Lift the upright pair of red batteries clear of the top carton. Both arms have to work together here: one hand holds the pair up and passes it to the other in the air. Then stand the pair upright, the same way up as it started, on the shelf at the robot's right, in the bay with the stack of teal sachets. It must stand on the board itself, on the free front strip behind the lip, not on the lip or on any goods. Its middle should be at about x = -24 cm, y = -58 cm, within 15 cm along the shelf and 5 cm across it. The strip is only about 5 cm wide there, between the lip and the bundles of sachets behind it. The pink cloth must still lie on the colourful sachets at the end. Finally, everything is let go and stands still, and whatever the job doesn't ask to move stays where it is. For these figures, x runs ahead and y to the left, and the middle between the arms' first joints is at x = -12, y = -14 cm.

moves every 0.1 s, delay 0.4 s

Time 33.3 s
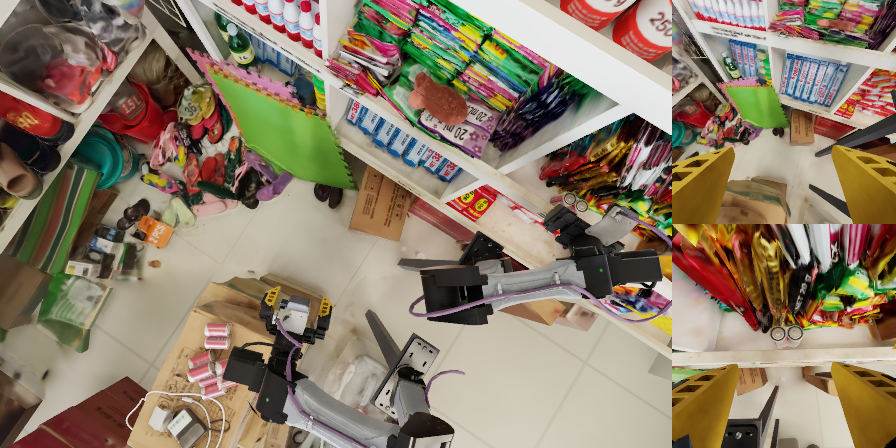C585 R640701270541568561583500445092 L484699229518554582598498480092

done
